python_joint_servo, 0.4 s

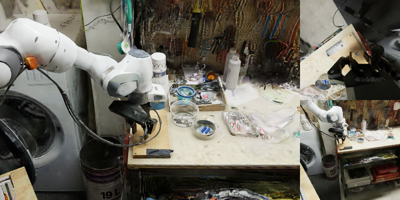R joints 1 8 2 -123 0 131 -23, 556 28 47, -1 -1 -100, -43 90 -1, 52. Camera 117 -809 913, 40 70 -60, 87 -50 0
arm.servo_j([0.021, 0.134, 0.033, -2.144, 0.001, 2.287, -0.397])
arm.gripper.move(0.052)

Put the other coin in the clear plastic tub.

arm.servo_j([0.009, 0.138, 0.045, -2.139, 0.017, 2.297, -0.404])
